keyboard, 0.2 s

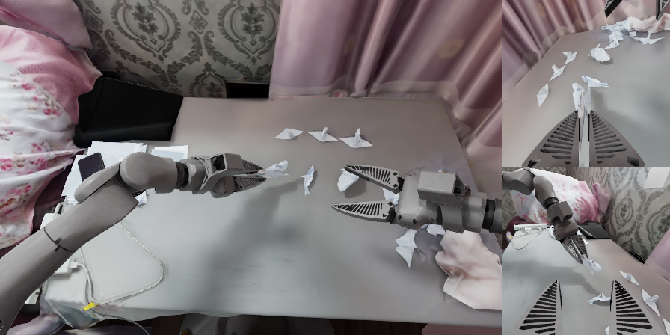R 188 551 243, -79 45 41, 41 -11 91, 88. L 2 646 325, 70 65 31, 20 24 -95, 14. Camera 716, -3 88 48, 100 4 0

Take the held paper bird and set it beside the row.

R> d10 r2 s4 k2 e1 j2 z2 L> a2 f8 k3 q4 x1
